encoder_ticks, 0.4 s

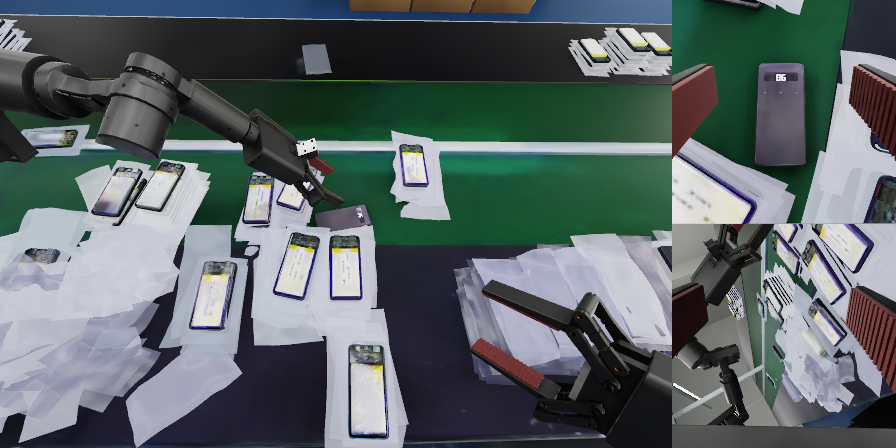R joints -37 48 122 -32 75 118 19, 645 -300 326, 0 88 -47, -33 -45 -83, 80. L joints 5 76 -24 -51 -61 56 -32, 746 32 162, 52 -34 -78, -54 -84 0, 75. Camera 473 -224 667, 36 33 -87, 70 -72 2
1622,2596,3439,1684,2898,3390,2260,80,2105,2911,1770,1465,1353,2690,1689,75

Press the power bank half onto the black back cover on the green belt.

done
